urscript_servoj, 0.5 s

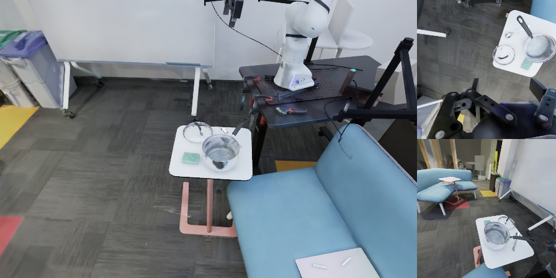R joints 1 -29 19 -130 -3 106 17, 407 129 577, 13 -18 -98, 1 98 -18, 86. Camera 662 1035 873, -13 -69 -71, -98 19 0
servoj([0.0218, -0.5004, 0.3270, -2.2674, -0.0460, 1.8577, 0.2985])
rq_move(0)

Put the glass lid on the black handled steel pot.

servoj([-0.0151, -0.4043, 0.3557, -2.3208, -0.0414, 1.9768, 0.4988])
rq_move(108)
